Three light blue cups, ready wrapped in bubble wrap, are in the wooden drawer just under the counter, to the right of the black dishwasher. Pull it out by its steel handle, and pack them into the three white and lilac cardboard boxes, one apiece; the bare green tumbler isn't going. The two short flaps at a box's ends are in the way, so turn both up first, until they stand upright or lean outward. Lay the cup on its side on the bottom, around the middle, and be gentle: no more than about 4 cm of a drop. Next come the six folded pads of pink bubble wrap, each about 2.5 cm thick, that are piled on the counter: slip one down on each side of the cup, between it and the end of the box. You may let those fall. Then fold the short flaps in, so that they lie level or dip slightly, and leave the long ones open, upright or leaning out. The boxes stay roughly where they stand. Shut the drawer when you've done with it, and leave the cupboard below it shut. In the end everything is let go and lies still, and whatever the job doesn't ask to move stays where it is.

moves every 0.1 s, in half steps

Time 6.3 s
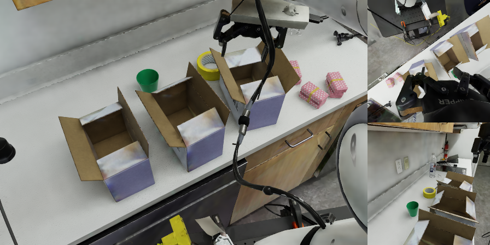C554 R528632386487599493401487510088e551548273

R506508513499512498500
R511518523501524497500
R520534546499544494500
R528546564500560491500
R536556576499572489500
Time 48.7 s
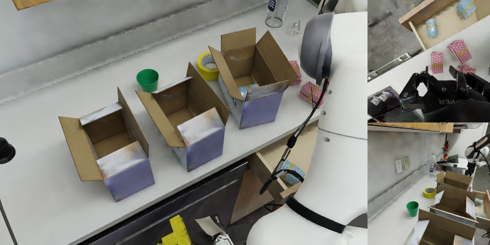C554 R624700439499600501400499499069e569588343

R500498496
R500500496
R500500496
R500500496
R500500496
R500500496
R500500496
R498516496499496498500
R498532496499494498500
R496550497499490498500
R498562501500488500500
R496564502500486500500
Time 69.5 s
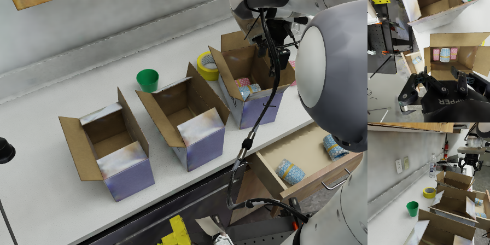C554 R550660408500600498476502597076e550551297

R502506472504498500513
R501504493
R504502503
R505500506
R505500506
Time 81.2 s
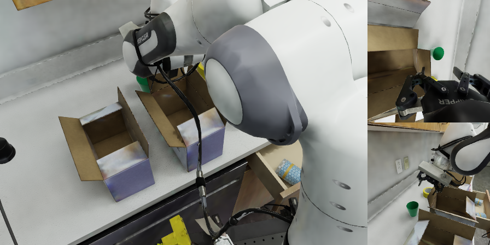C554 R474671426481591535456460580089e529559310

R562448388464498480500
R589462347459500475500
R602476319459502475500
R608494303462502476500
R611506296463502478500
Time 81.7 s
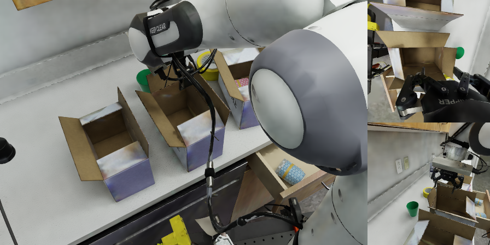C554 R488666401494599511451487586089e539552297

R604524309463502478500
R596536326463504478500
R576560366459504475500
R560580403455502471500
R548570428457502470500
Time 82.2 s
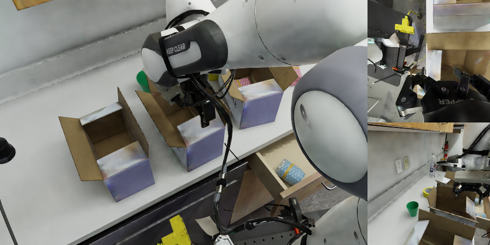C554 R501673375505599488451513586089e545549289

R542556444458502471500
R526532470470502479500
R514510491482502486500
R505498502491502491500
R504492503495502494500
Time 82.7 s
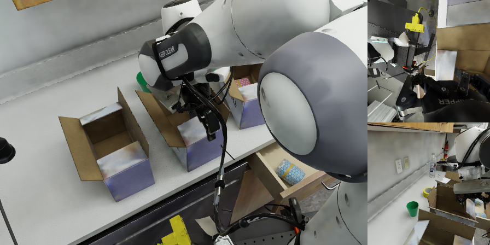C554 R506681368515595473453531583089e540551296

R511482490501502497500
R517474476504502500500
R525466464511502504500
R532460451517502507500
R539466442522502509500
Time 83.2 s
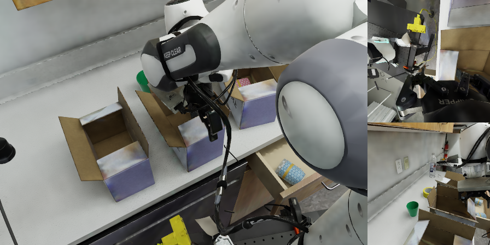C554 R507677365513596475453528584089e544550290

R542474436528502511500
R542490436528502513500
R541502436528502513500
R530506452522502509500
R519504466516502506500
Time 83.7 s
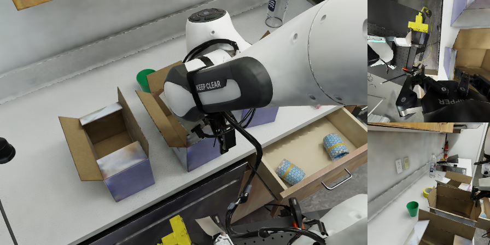C554 R513676356506599487451514586089e556548275

R511500481511502504500
R507500492507502501500
R507500497506502499500
R508502498506502499500
R505502497
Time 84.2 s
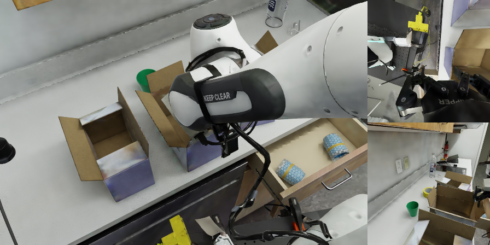C554 R513676355505599490452511587089e558548271

R505500497
hold
hold
hold
hold
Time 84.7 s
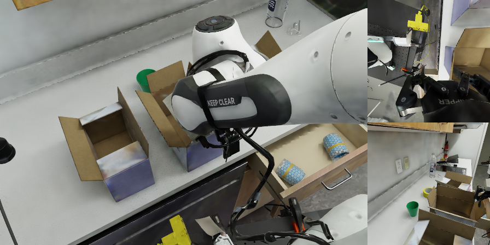C554 R514676355505600492452510587089e559549270

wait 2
R497474504
R495448509
R510408526496486502500
R526376541493474503500
R556396557490452507490
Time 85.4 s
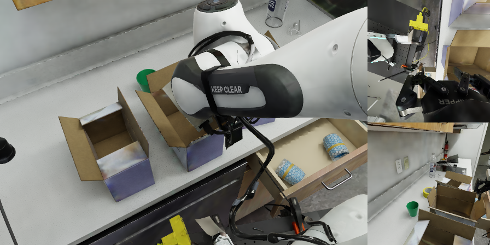C554 R515665358504600493446509584087e562549267

R582430570487434510490
R601472572485424511493
R609500570483418510500
R611520565485416510500
R611530565486416509500
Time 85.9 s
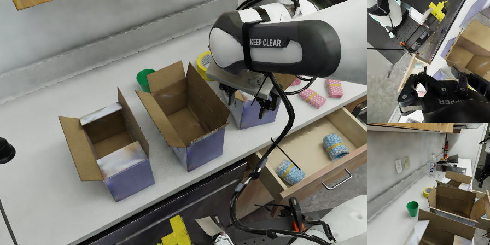C554 R532660369500600491417505555079e565549269

R614544559492416511500
R618554557495414513500
R626574546502416514500
R633590537506416517500
R634608520511422519500
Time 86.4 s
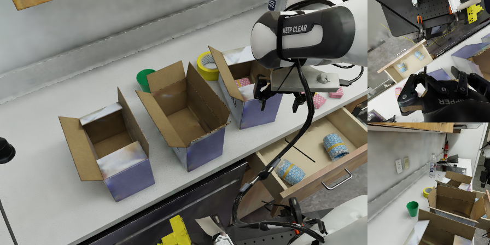C554 R555670377496599489400497507079e564549278

R628622503515426522500
R612624493516434524500
R584598495512450516500
R572588499512456512500
R557570508512464507500
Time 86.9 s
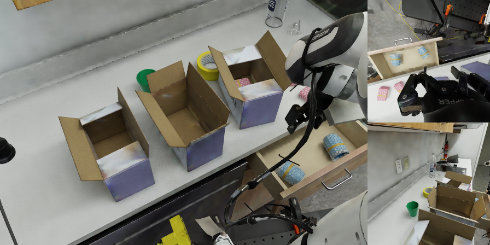C554 R574689375483599495406483470079e561550289

R555582509512462507500
R553580508511468504500
R562600508511462504500
R559588512507468501500
R554614516508464503500
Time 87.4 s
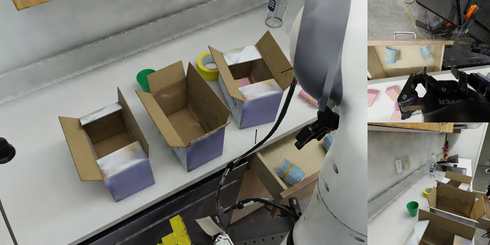C554 R582705372476597499416479450079e551555308

R546640518510460506500
R532638520511462508500
R525632519508468507500
R516590524505478506500
R509554529504486505500
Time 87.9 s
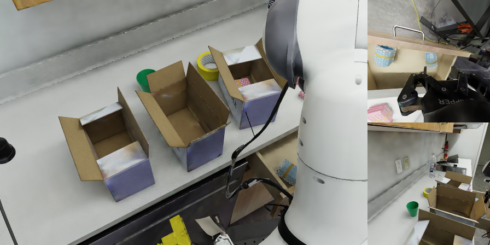C554 R587725371473596498427478436079e549567328

R502524532504492505500
R499508531504494505500
R498502528504496505500
R498504523504496505500
R500506518504498505500
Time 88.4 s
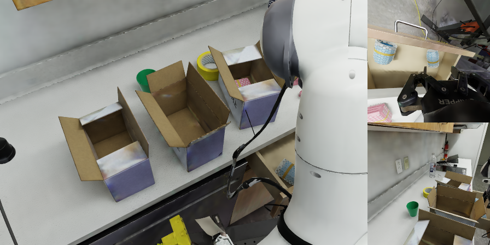C554 R586726373472596499428478434079e549569331

R500508509
R502506504
R500504500
hold
hold
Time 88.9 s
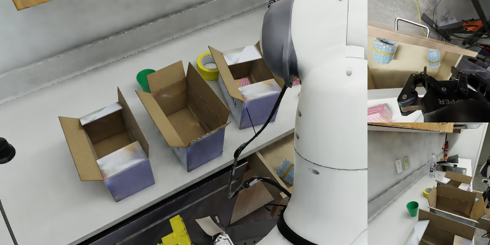C554 R587727375471596499429478433079e550571333

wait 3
R492526502502496499500
R485554505503492501500
R479594503504488503500
R482626500503486501500
R490634494501488497500
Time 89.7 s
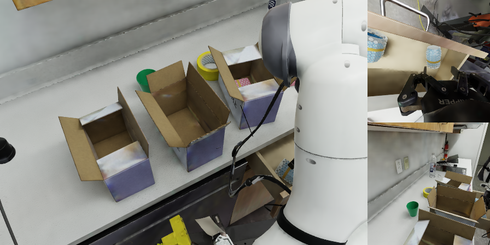C554 R581735376467594501433477429079e551576337

R498630490499492494500
R505608491498496492500
R506588495498498492500
R511556499499498494500
R514530502501498493500
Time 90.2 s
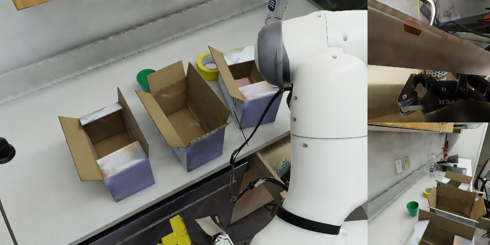C554 R578755373466594499435476428079e553590347

R515514504501498493500
R515504504501500493500
R513502500502500495460
R513502498499500494460
R509502496500500496460
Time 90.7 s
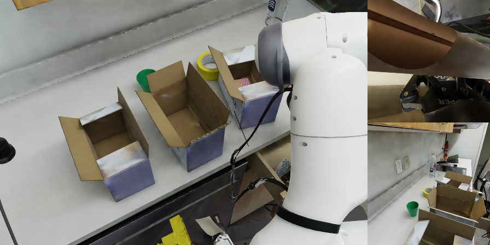C554 R580756374468595500435478428066e553591348

R505502496499500498460
R505502496499500498460
R505502496499500498460
R505502496499500498460
R505502496
R505502496
R505502496
R505502496
R509474500
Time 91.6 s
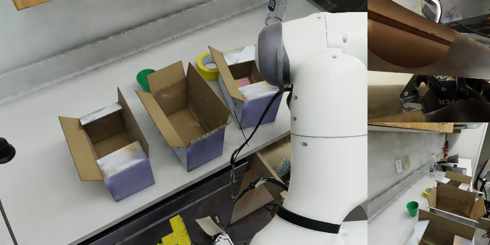C554 R580756374468595500435478428065e553590347

R513446505
R518390514
R518340520
R507296519499506503490
R487274510498512505490
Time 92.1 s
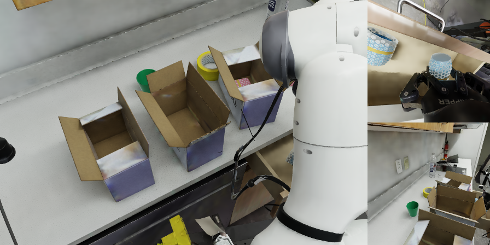C554 R588743379473596500435481426065e553582342

R452272487496526506490
R422278466494540505490
R396298445491550504490
R399352442494542505490
R398374440495542504490
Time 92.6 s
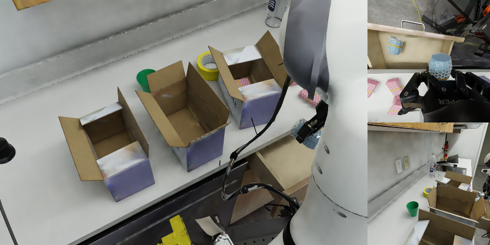C554 R582705380478597503419483443065e552556311

R415406443496536506490
R412386440495548503490
R400362439494560501490
R390334437494570496490e558488231
R379310431494578496490e536508217
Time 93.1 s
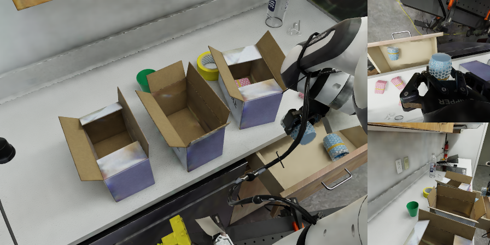C554 R569687375482598505407484468065e559549283

R369300429493584494490e511524229
R368300428491590491490e490536255
R356342449488594488490e474528333
R348388473485596487490
R343444506483594488490
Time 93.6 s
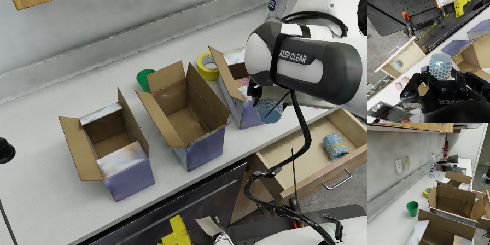C554 R545658372488599511402487514065e557551253

R339482534480592492490
R338502555480590494490
R337512571478590495490
R336514578478588495490
R337514582478588495490
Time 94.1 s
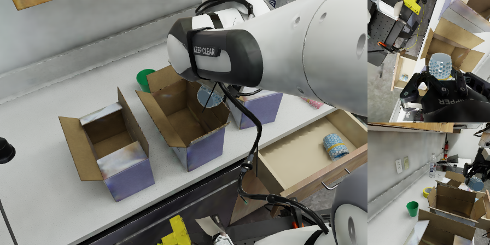C554 R510655382497599511427491567065e547549268

R367512570478574495490
R398508560480562494490
R448506540483540493490
R485502520487524491490
R507500506489514492490
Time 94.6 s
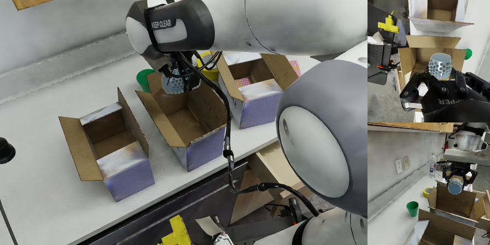C554 R492656392498600505448494585065e542549287

R515498495491510491490
R516496488491508491490
R515496486491506491490
R512498488492504493490
R509500491495504494490
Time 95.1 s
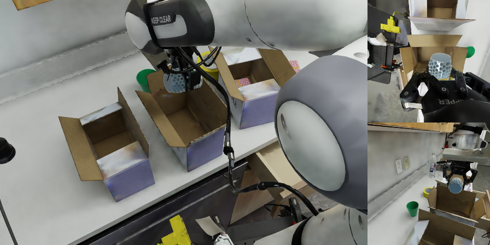C554 R493656392500600503451498587065e542549288

R504502494
R501504497
R498504496
hold
hold
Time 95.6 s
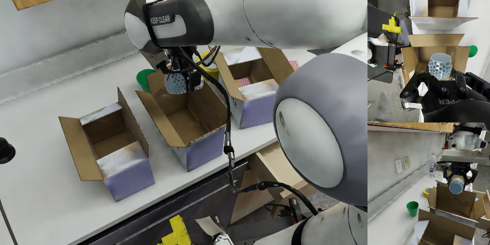C554 R494656391502600501452500588065e542549289

hold
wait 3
R502524504
R501548506
R500584509
R498612510
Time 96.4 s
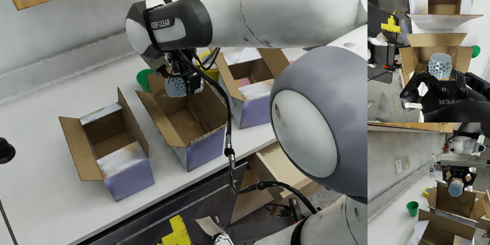C554 R494662391503600500452501588065e541550292

R500638509
R501648506
R502652504
R502652504
R502646504
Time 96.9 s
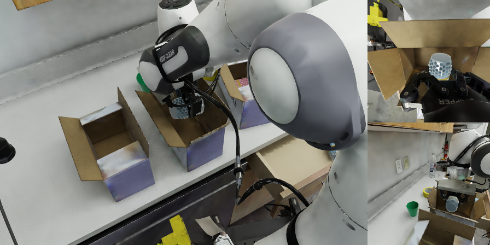C554 R495688393503600500452502588065e539555306

R501640502
R499614503
R498592501
R496570502
R495556503504500505490
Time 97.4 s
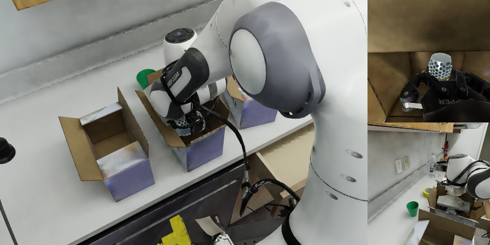C554 R496708392503600499452502588065e536562319

R493534503504500505490
R493518503
R494506505504500503514
R494500505505500502514
R495500504505500502514
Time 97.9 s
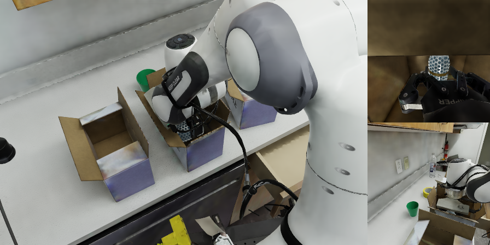C554 R495711393503600500452501588075e536564321

R496502502504500503508
R501502497
R504504494
R504504494
R504504494
